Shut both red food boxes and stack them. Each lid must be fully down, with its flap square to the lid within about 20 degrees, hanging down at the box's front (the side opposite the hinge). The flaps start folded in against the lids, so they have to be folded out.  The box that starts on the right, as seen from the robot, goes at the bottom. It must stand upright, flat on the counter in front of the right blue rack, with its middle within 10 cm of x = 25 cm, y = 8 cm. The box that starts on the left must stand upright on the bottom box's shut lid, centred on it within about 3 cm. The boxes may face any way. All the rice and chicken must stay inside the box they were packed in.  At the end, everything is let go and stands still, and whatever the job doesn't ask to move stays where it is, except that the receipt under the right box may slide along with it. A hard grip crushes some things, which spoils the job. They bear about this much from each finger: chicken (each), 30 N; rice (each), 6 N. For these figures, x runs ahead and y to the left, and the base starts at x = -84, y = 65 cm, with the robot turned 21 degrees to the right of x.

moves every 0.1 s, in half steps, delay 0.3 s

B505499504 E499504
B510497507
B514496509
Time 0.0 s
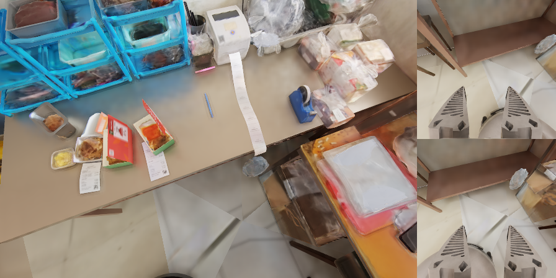C568 R488733164496585552600504501119e481625046 L384728171505585553600497495119e368626049 E500530

B518495510
B520494510
B521493510
B522493510
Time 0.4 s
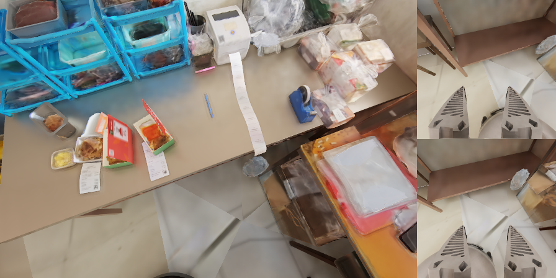C568 R487733166495585552600504502120e482625047 L383728171505585553600497496119e369626050 E500530

B522493510
B522493510
B522493510
B522493510
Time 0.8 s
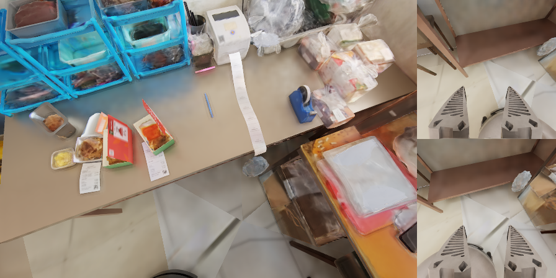C568 R486733172494585552600504504120e483625053 L382728175503585553600497498119e370626053 E500530

B521493510
B521493510
B521493510
B521493510
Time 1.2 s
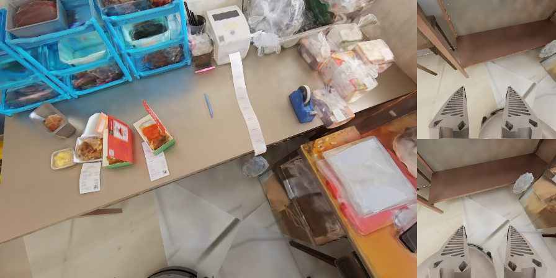C568 R485733178493585552600504506120e484625059 L381728179502585553600497500119e371626057 E500530

B522493510
B522493510
B522493510
B522493510
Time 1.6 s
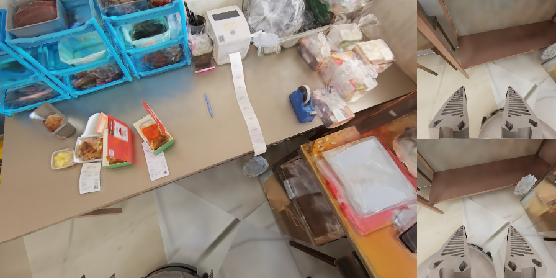C568 R484733183492585552600504508120e486625064 L380728182501585553600497502119e373626060 E500530

B521493510
B521493510
B521493510
B521493510
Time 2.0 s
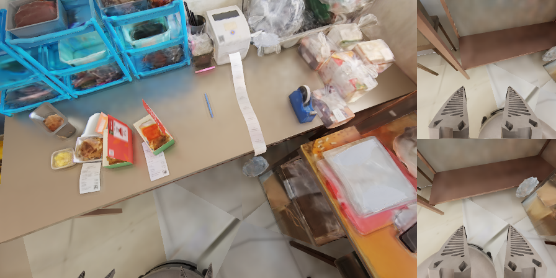C568 R483733189491585552599504510120e487625070 L378728186500585553600497504119e374626064 E500530

B522493510
B522493510
B522493510
B522493510
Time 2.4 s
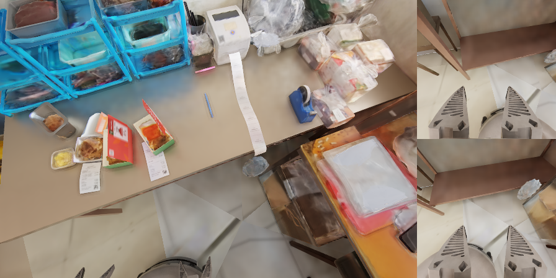C568 R481733195490585552599504512120e488625076 L377728189499585553600497506119e375626067 E500530

B522493510
B521493510
B521493510
B521493510
